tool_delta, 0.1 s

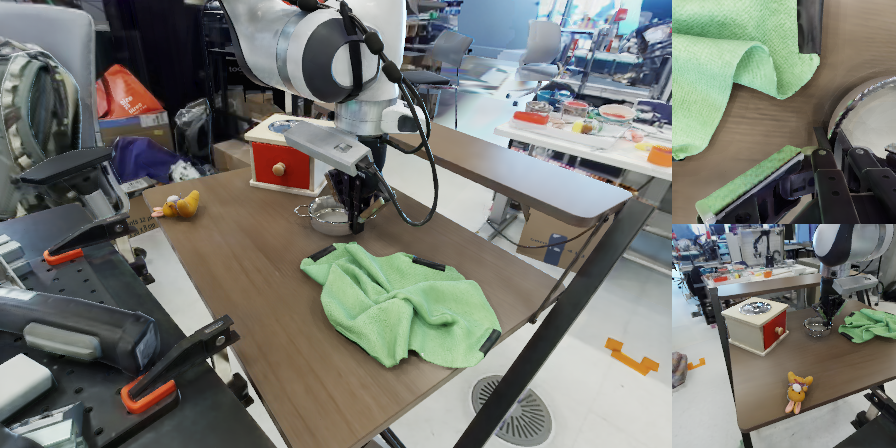R 47 337 539, 0 100 1, -69 0 72, 9. Camera 355, 2 53 85, 100 -4 0

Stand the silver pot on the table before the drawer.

R503501479500500499491
